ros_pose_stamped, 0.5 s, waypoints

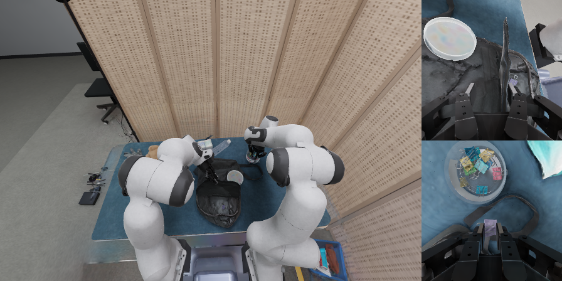R 544 -265 130, -9 15 -98, -63 -78 -6, 16. L 373 -1 137, -38 -54 -75, -91 5 42, 44. Camera -114 -11 1091, 64 3 -77, 1 -100 -3
right_pose: {position: {x: 0.5438, y: -0.2648, z: 0.1301}, orientation: {x: -0.940, y: 0.330, z: 0.067, w: 0.057}}
right_gripper: {position: 0.0159}
left_pose: {position: {x: 0.3734, y: -0.0007, z: 0.1365}, orientation: {x: 0.689, y: -0.634, z: 0.047, w: 0.348}}
left_gripper: {position: 0.0436}

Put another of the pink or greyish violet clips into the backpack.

right_pose: {position: {x: 0.3853, y: -0.2101, z: 0.1716}, orientation: {x: -0.804, y: 0.594, z: 0.043, w: -0.003}}
right_gripper: {position: 0.0000}
left_pose: {position: {x: 0.3732, y: -0.0009, z: 0.1368}, orientation: {x: 0.689, y: -0.634, z: 0.046, w: 0.348}}
left_gripper: {position: 0.0437}
